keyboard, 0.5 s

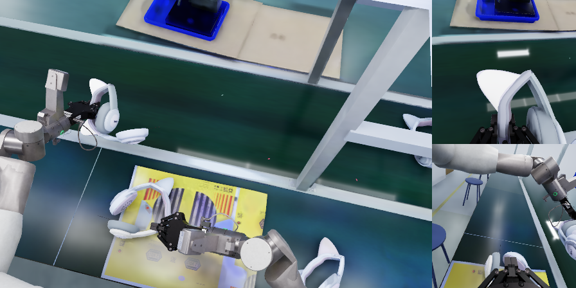R -148 831 163, -94 23 25, 20 -22 95, 0. L -372 899 546, 33 58 74, 93 -8 -35, 14. Camera 1091, 0 91 42, 100 0 0

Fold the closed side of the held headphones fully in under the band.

L> a104 f35 w67 i1 q33 l6 x14
